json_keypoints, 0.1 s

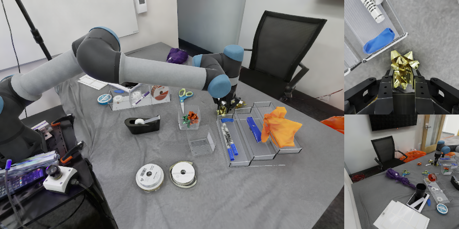R 830 -307 27, 0 0 -100, -41 91 1, 26. Camera 273 -731 613, 39 63 -67, 82 -57 -6
{"arm": {"points": [830.6, -308.1, 146.9, 839.8, -328.5, 26.8, 820.7, -286.5, 27.0]}}

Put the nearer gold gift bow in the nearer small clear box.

{"arm": {"points": [831.0, -308.3, 158.9, 834.6, -316.9, 38.8, 826.3, -298.5, 38.9]}}
